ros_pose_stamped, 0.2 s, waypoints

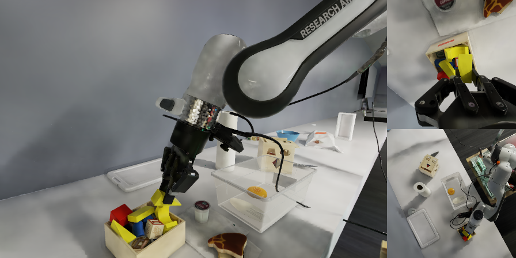R 453 379 140, 20 30 -93, -95 27 -12, 29. Camera 135 594 359, 72 -67 -19, -67 -74 3
pose: {position: {x: 0.4531, y: 0.3787, z: 0.1402}, orientation: {x: -0.601, y: 0.778, z: 0.057, w: 0.174}}
gripper: {position: 0.0294}

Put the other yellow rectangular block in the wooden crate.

pose: {position: {x: 0.4598, y: 0.3855, z: 0.1375}, orientation: {x: -0.603, y: 0.774, z: 0.062, w: 0.183}}
gripper: {position: 0.0000}
